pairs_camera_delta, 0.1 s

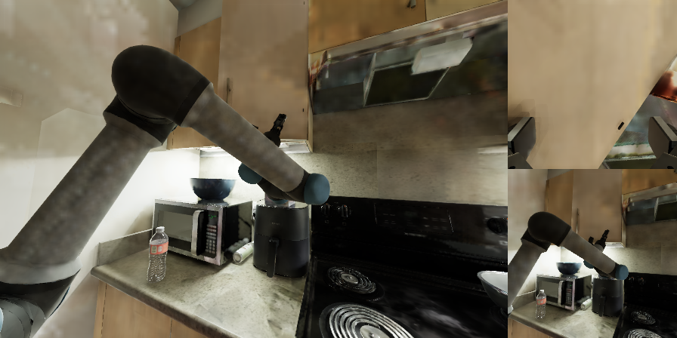R 108 -175 651, 42 -65 64, 19 -63 -76, 85. Camera 400, 4 -100 8

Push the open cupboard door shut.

position x=-6 y=-2 z=+15 rotation rx=-3.0 ry=+4.6 rz=-4.9 grip=-1
